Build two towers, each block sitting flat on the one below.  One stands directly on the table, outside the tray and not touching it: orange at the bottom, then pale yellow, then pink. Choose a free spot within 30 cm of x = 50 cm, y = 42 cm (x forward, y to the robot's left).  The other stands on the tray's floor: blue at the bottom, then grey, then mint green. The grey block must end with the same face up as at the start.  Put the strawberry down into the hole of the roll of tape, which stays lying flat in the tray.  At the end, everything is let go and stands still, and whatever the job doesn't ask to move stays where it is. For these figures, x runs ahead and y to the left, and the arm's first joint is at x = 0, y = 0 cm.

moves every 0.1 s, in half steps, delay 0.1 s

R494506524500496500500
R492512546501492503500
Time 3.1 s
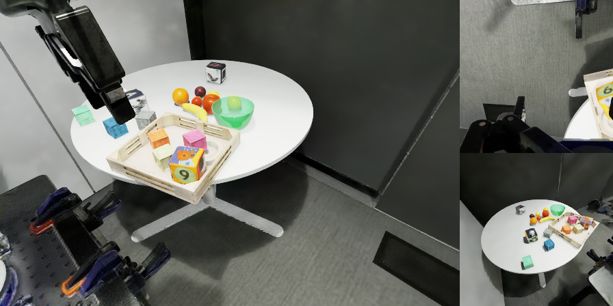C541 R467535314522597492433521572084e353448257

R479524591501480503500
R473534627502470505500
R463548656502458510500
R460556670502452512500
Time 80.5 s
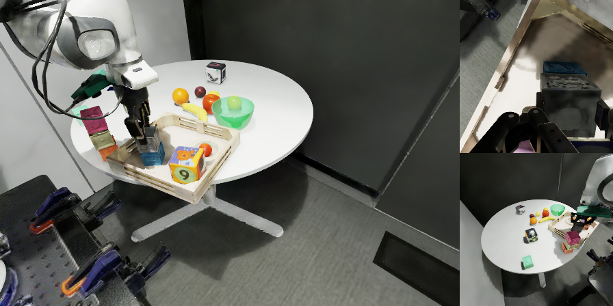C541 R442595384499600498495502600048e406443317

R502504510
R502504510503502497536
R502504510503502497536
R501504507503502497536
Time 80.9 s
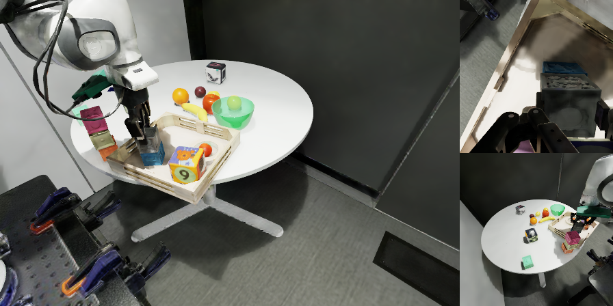C541 R442595384499600499495501600052e406443318

R500504504501502498529
R496478498500502500521
R496452494500500500512
R484414502500496500500
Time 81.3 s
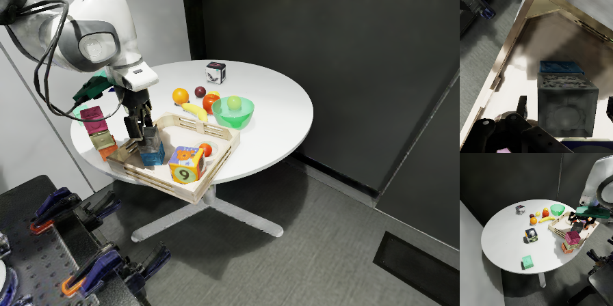C541 R442596385499600500496500600082e405443317

R471380507498492499500
R434372529497486501500
R401376550497480501500
R371406570497474501500
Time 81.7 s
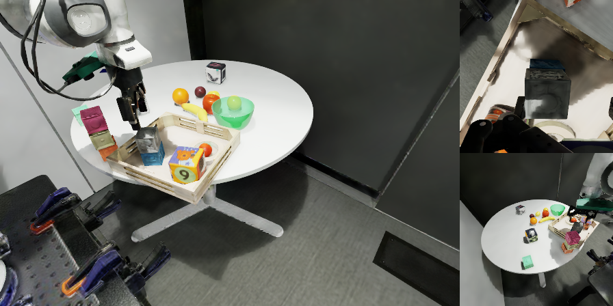C541 R438583390500600501492499600084e401440311

R358434582496472500500
R353462588496468500500
R357478594493466501500
R364488597494466500500
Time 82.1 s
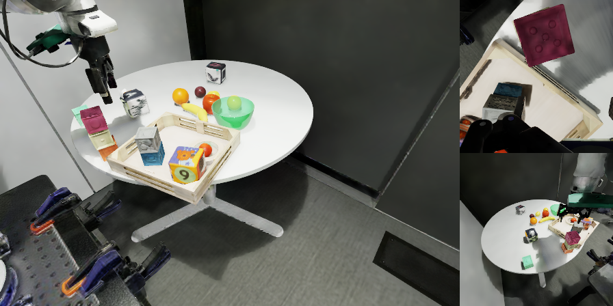C541 R416573404500600503477497597084e394438309

R369494601492464499500
R372498605493464497500
R373500607491462496500
R373508612491464496500
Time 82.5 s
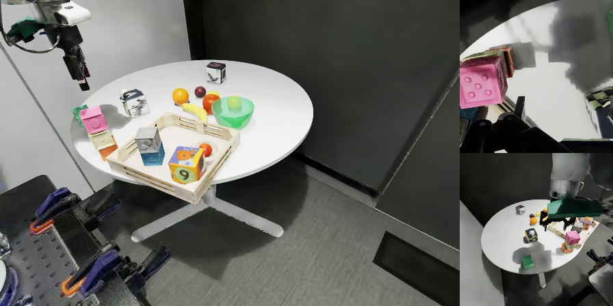C541 R393571419498600503460496591084e392442317

R374516616492466494500
R381538613493468495500
R390558608493472495500
R418584587493476495500
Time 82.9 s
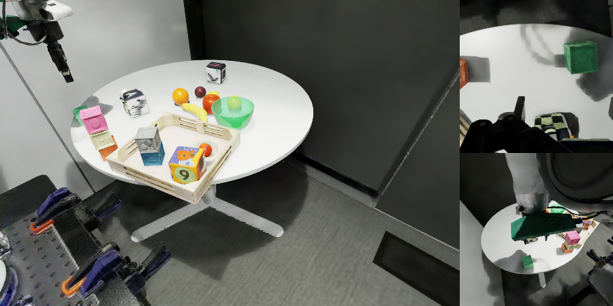C541 R371573435497600503444496583084e390449330

R446602568494480493500
R479596541494486493500
R499582523497492492500
R512548518499496493500
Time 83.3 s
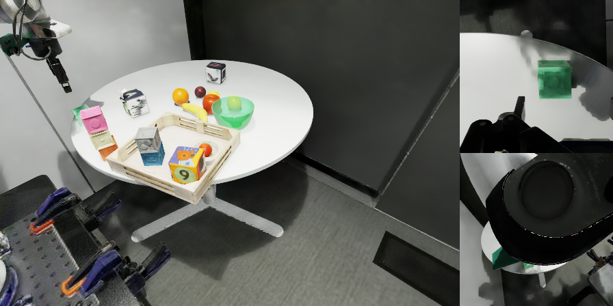C541 R359587443497600499437498578084e388460343

R518518514501496492500
R518498514503496493500
R517490511503496493500
R516490509503496493500
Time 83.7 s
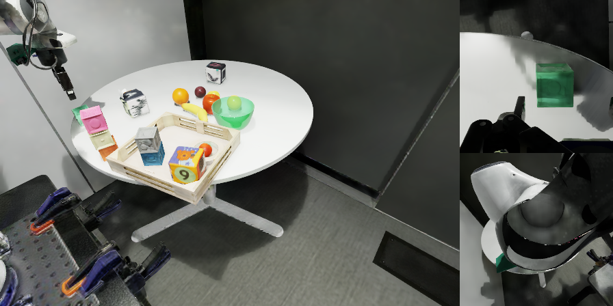C541 R359592444496600499437499577084e388464347

R517492507501496492500
R514492504500498494500
R509494499
R506496496
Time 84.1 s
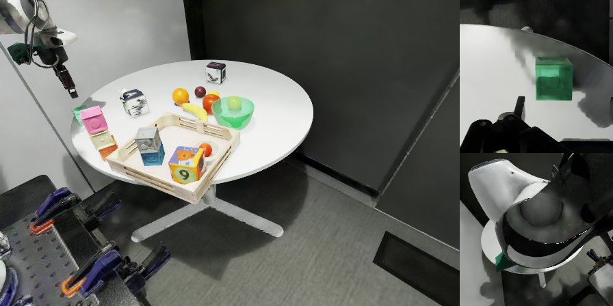C541 R361592445498600500435499576084e388464347

R504496495
R502496494
R502496494
R502496494
